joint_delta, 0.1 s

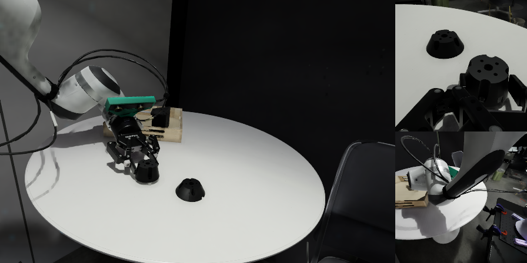R joints 42 43 -30 -99 -32 95 -43, 539 -48 28, -30 -86 -41, -94 33 0, 56. Camera 194 -374 319, 82 44 -36, 51 -85 12

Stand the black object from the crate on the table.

R497511503505506504503460
